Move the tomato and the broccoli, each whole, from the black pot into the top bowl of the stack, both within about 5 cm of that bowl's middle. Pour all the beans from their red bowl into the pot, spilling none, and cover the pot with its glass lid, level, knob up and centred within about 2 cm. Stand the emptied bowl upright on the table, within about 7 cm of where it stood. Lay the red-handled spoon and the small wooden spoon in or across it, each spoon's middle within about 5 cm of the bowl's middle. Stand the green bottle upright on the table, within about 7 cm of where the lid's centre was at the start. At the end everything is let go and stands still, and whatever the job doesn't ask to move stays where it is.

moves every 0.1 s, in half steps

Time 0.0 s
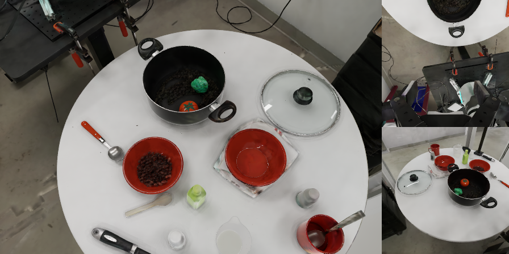C564 R474573410484596521419499442088e388480461

R496522500498500498500
R494546501496500496500
R490572501493498495500
R486590504491498493500
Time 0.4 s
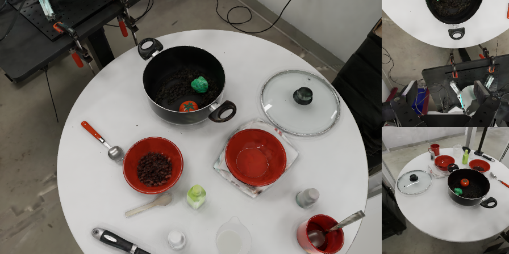C564 R474580410485597520418499442088e388480461

R485592506491496493500
R485594508489496493500
R485594506489496491500
R485590506489496491500
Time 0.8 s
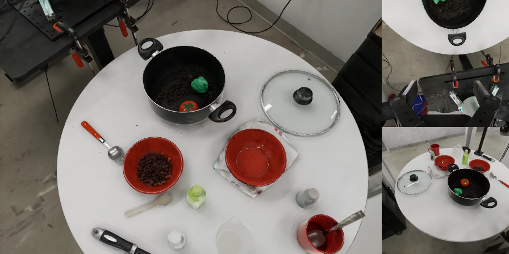C564 R472594410488598516419500442088e389480461

R485592506489494491500
R485594506489494493500
R487592506489494493500
R486594504489494493500
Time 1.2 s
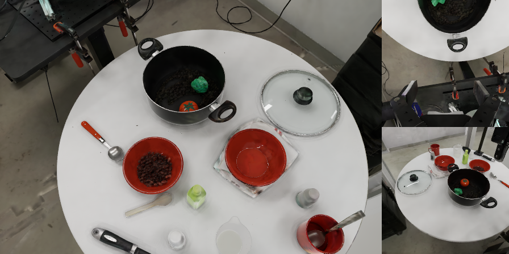C564 R470608411492599512419500441088e390480460

R486594504489494493500
R488592503489496493500
R488594503489496493500
R488594503489496493500
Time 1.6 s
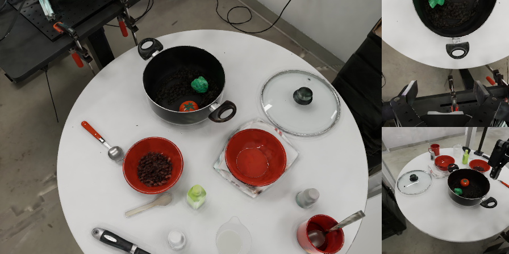C564 R467622411495600507420500440088e395480456

R488590503491496495500
R492566503494498497500
R496556500494500497500
R500546498494500497500
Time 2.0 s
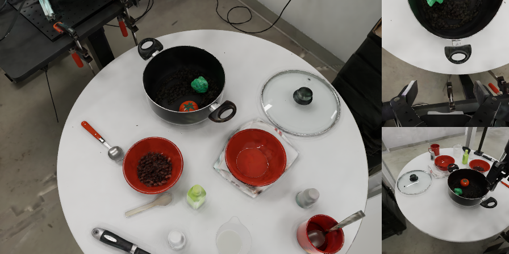C564 R466632412497600504421500439088e402481451

R498544498494500497500
R496540498494500497500
R496534498
R498528498
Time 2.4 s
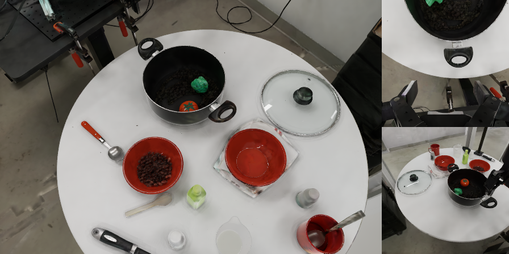C564 R465638412498600502422500438088e406482447

R498524498
R500522498496502496500
R498522498
R498520498
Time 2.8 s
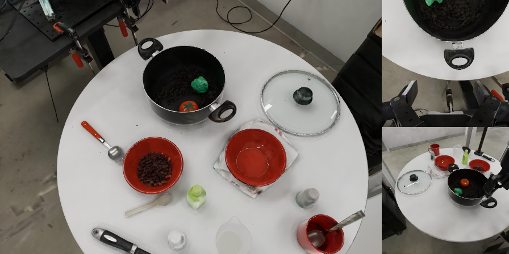C564 R465641412499600501422500438088e408483444

R498514496
R498508496
R499502494
R499500494
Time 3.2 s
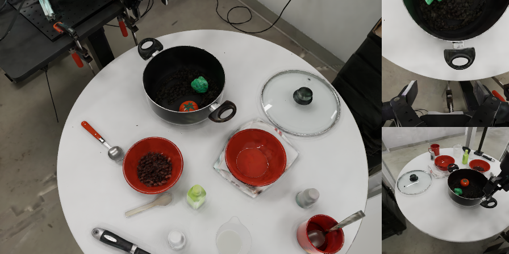C564 R465642413499600501422500438088e410484443

R499500494
R499500494
R499500494
hold
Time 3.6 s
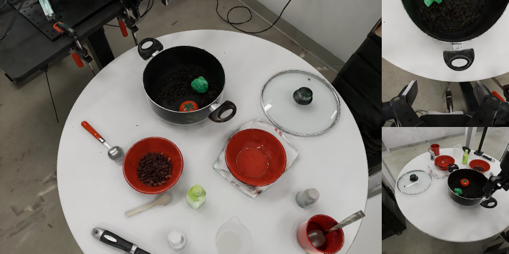C564 R465642412500600500421500439088e410484443

hold
hold
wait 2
R513508486496506498500
R525514473491514495500
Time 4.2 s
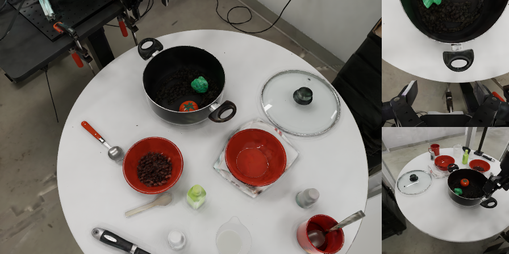C564 R465642411501600499420500440088e410484442

R543526453485524494500
R555536439483530492500
R556536445485528494500
R561540440483530494500
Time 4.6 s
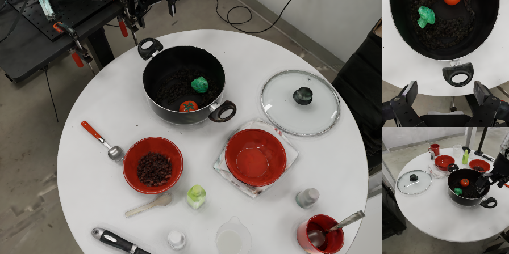C564 R470645404505599490413499451088e416487437

R569542436481532494500
R563536440483528496500
R565538436481528496500
R563536434479528496500
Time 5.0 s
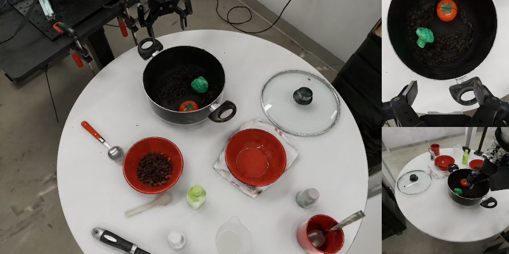C564 R478650397506598482406499466088e427492436

R561534433479526494500
R549526450484518498500
R543522455486514498500
R539518457486512498500
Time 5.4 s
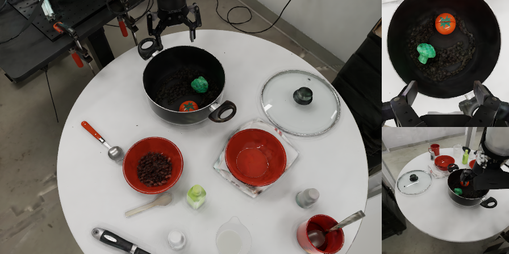C564 R483654391505597475403499476088e437498439

R535514458488512497500
R534512462488510497500
R533508468490508497500
R531506470490508499500
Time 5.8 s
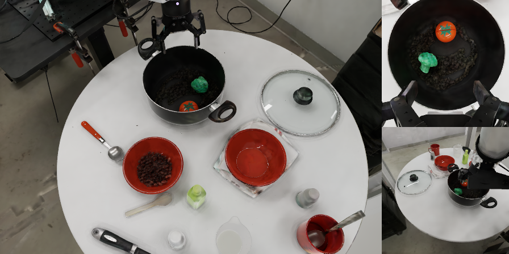C564 R486656387505596471402500481088e442501441

R529506472490508499500
R529504472490508499500
R527504475490508499500
R524502479492506499500
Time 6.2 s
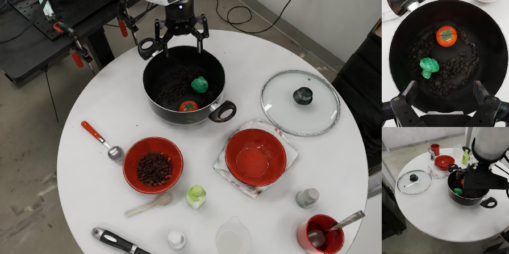C564 R487657385505595469401500484088e444503442

R520500484494504499500
R516498486
R514496486
R515494488
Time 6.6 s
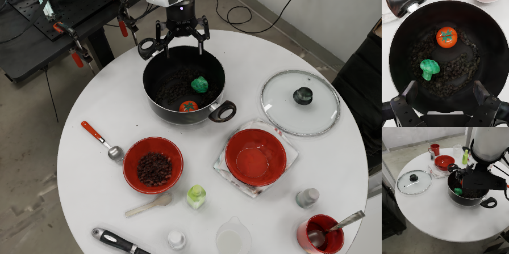C564 R488658384505595468401500486088e446504443

R515494488
R513496492
R507498495
R502500498
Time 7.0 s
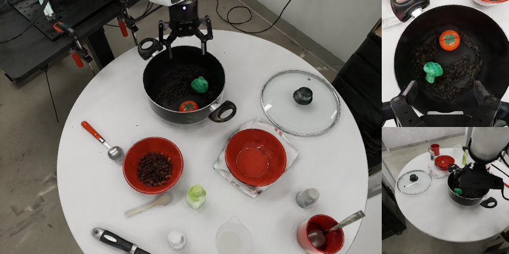C564 R490657383505594466401501487088e447505444

R498500496
R498498496
R498498498
hold
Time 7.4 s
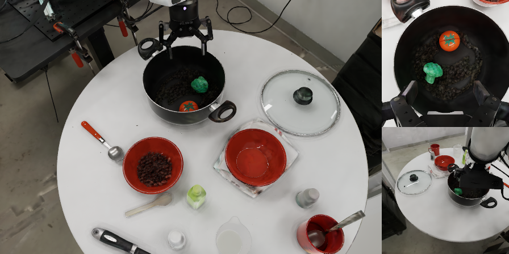C564 R490657383505594466401501486088e447505444

hold
hold
R497502478
R499504456
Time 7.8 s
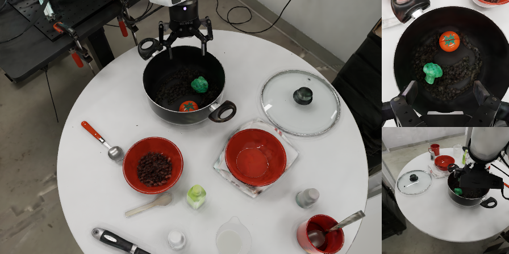C564 R490657382505594466401500486088e447505443

R500510430
R500520413
R502524413
R505544421
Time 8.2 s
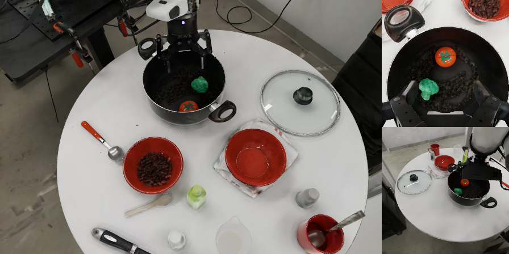C564 R489658370505594465401500486088e447508436

R510562428
R512568444
R515584458
R517596470
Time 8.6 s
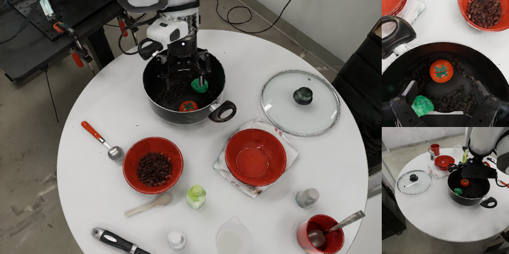C564 R488666361503594465401498487088e450515429

R518590480
R516588486
R517578488
R517568490
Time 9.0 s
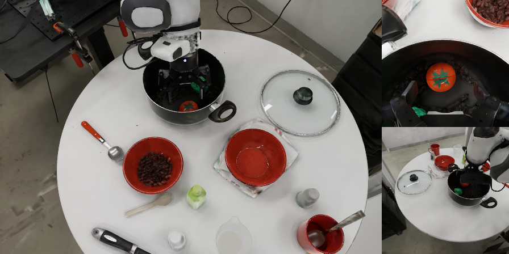C564 R489678358502594465401497486088e456525426

R515558490501500494500
R513546492503500494500
R513540494503500494500
R512532497503500494500
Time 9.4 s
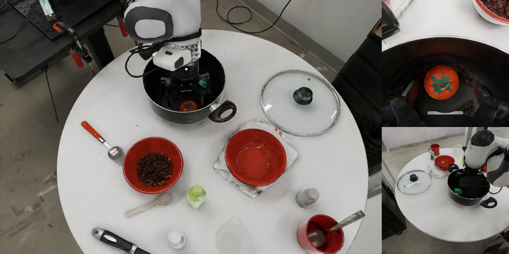C564 R489684357502594465401497485088e458531425

R512530497503502494500
R510528499503502494500
R510530501503502494500
R510528501503500494500
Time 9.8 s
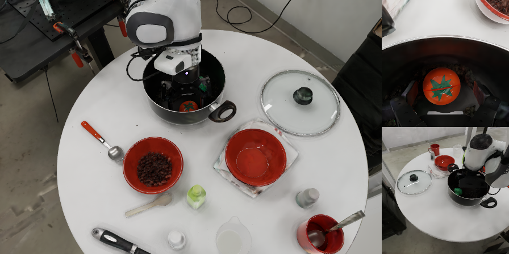C564 R490686356502594465401497486088e459534424

R510522503503500494500
R508516503503502494500
R508512503503502494500
R509508505503502494500
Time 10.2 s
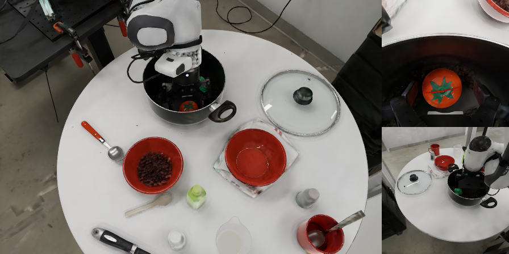C564 R490688356502594465401497485088e459536424

R509508505503502494500
R507508505503502494500
R502506504
R500504502
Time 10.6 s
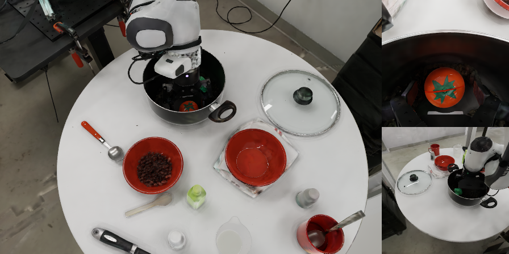C564 R491689356505594466401500486088e459537423

hold
hold
hold
hold
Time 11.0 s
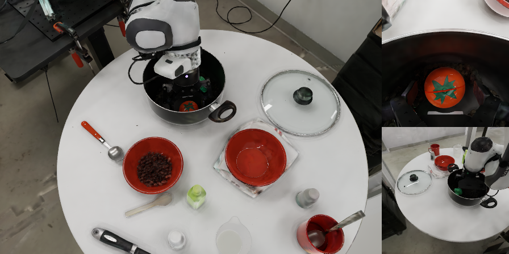C564 R491689357505594466401500486088e459537423

R500498500500500502460
R500498500500500502460
R500498500500500502460
R498498500500500502460
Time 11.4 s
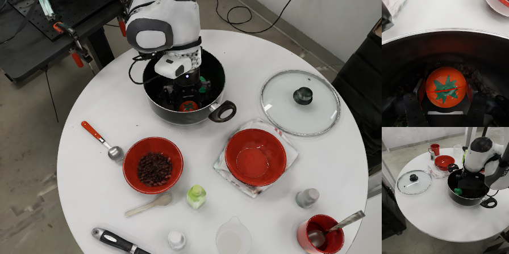C564 R491689357505594466401501486062e459537423

R496498498500500502460
R496498498500500502460
R496500498500500502460
R494500499500500502460
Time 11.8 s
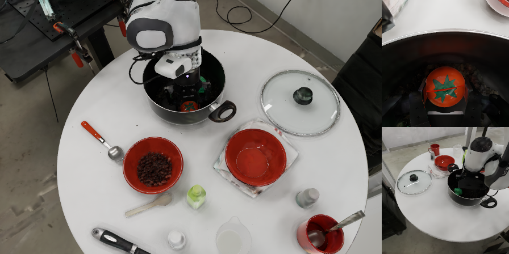C564 R492689357505594466401501486056e459537423

R494500499500500502460
R494500499
R496500498
R496500500
hold
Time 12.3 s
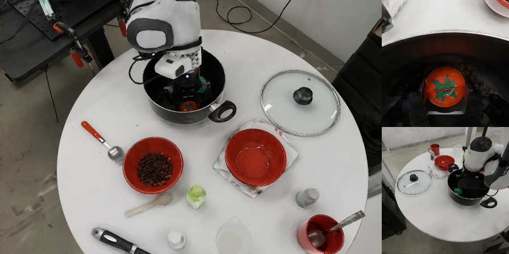C564 R491689357505594466401500487056e459537422

hold
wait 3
R498480504
R497458508
R498424514
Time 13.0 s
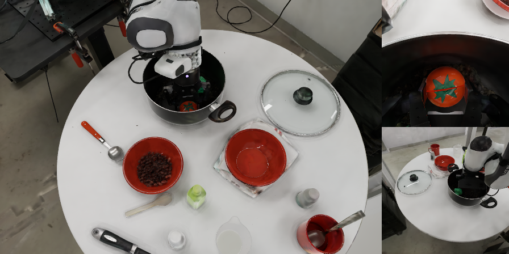C564 R491688356504594466401499486056e458535423

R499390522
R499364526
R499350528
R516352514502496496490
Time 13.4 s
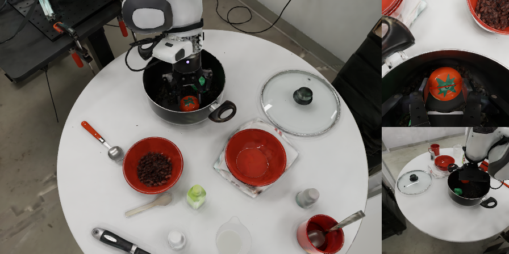C564 R492672356504594465401499486051e452522424

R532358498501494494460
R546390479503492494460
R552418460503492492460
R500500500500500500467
